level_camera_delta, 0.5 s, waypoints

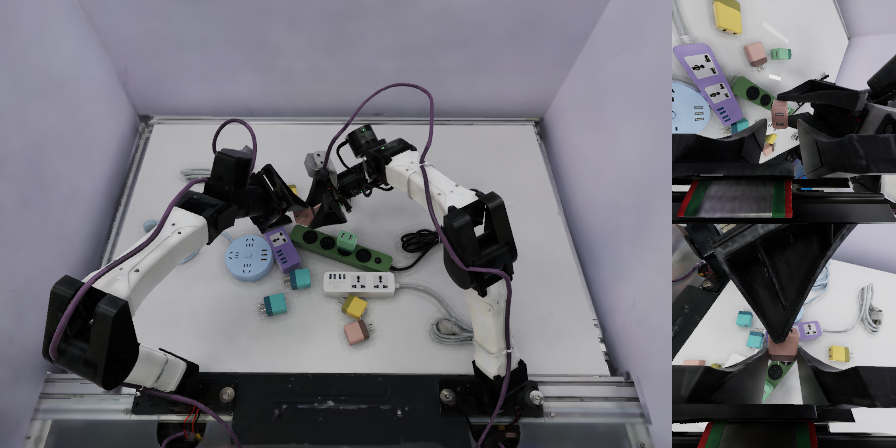R -59 791 510, -88 37 -29, -32 0 95, 42. L -94 763 500, 50 67 56, 69 -69 22, 51. Camera 934, -1 85 52, 100 1 0

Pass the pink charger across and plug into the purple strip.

R501501500500500499458 L511516509499500499499
